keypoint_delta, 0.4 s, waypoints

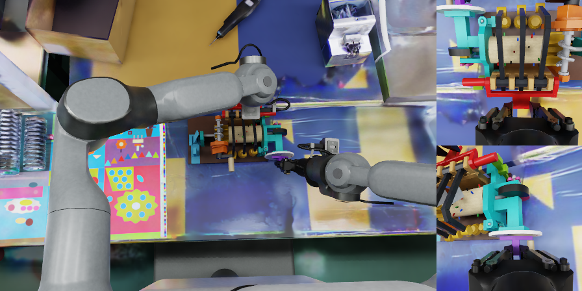R 176 1084 241, -38 89 27, 92 38 4, 12. L 68 1021 413, -1 97 23, -100 0 -4, 30. Camera 1135, 0 96 26, 100 0 0

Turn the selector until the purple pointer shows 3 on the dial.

R528517501454463499426465497 L500500500530500501470500499
